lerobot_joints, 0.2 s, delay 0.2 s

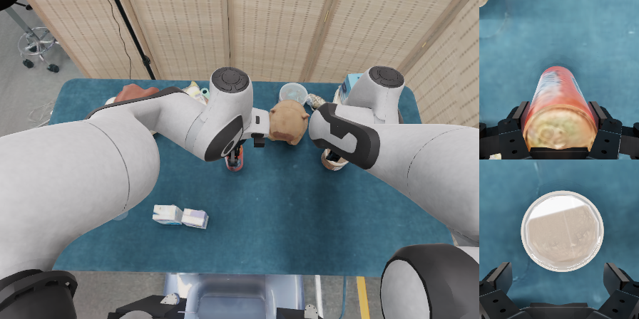R joints -2 24 -1 -117 0 140 53, 595 -281 92, 0 0 -100, -98 20 0, 85. L joints -6 17 -17 -121 7 138 13, 530 26 130, 0 0 -100, -100 -7 0, 54. Camera 225 -20 833, 37 4 -93, 9 -100 0
{"right_j1.pos": -2.4, "right_j2.pos": 23.5, "right_j3.pos": -0.7, "right_j4.pos": -117.2, "right_j5.pos": 0.5, "right_j6.pos": 140.3, "right_j7.pos": 53.1, "right_grip.pos": 100, "left_j1.pos": -6.4, "left_j2.pos": 17.1, "left_j3.pos": -17.0, "left_j4.pos": -121.4, "left_j5.pos": 7.4, "left_j6.pos": 137.6, "left_j7.pos": 13.2, "left_grip.pos": 63}

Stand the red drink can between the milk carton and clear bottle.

{"right_j1.pos": -2.4, "right_j2.pos": 23.5, "right_j3.pos": -0.7, "right_j4.pos": -117.2, "right_j5.pos": 0.5, "right_j6.pos": 140.3, "right_j7.pos": 53.1, "right_grip.pos": 99, "left_j1.pos": -6.3, "left_j2.pos": 13.4, "left_j3.pos": -17.4, "left_j4.pos": -120.3, "left_j5.pos": 5.4, "left_j6.pos": 132.8, "left_j7.pos": 14.6, "left_grip.pos": 16}
